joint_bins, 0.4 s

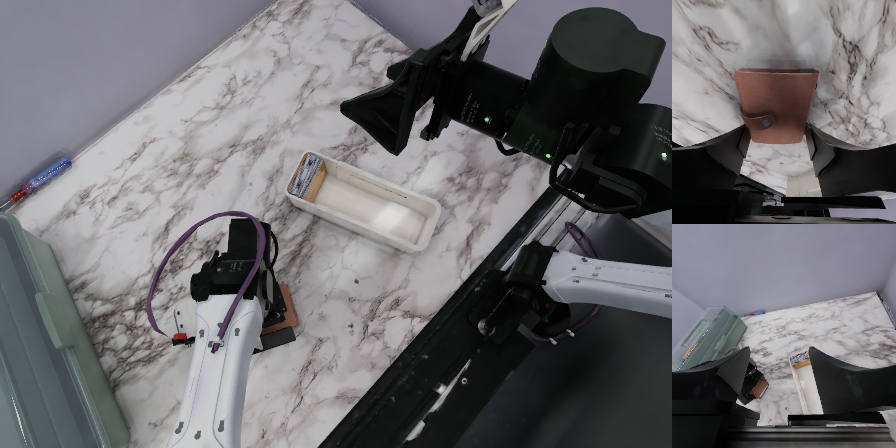R joints 14 52 66 -21 5 20, 310 -232 370, 98 16 -14, 10 -94 -33, 88. L joints -44 122 93 -63 -8 -109, 285 17 23, 6 13 -99, 90 -43 0, 75. Camera 149 3 752, 21 -22 -95, -72 -69 0

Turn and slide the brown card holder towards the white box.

122 147 129 121 85 116 27 128 124 134 118 128 128 253
